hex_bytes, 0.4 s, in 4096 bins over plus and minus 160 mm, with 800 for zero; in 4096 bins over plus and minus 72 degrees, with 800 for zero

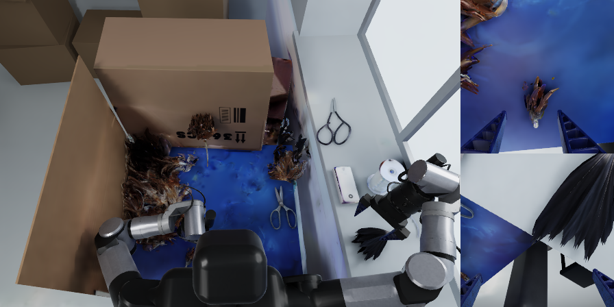R 458 985 271, -27 95 -13, 66 8 -75, 103. L -168 1221 273, -12 99 0, 95 12 -27, 50. Camera 1312, -1 87 49, 100 1 0

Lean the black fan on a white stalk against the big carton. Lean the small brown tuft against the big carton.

8F99997F272094497500063982B8287B072483A837
